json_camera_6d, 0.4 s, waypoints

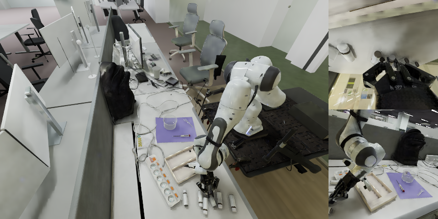R 259 484 819, 17 98 9, 96 -19 20, 22. Camera 931, -1 -73 -68
{"arm": {"position": [0.259, 0.484, 0.819], "rotation": [-0.212, -0.054, 0.976, 0.962, -0.188, 0.199], "gripper": 0.022}}

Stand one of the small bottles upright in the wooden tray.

{"arm": {"position": [0.260, 0.465, 0.804], "rotation": [-0.205, -0.071, 0.976, 0.964, -0.187, 0.189], "gripper": 0.000}}
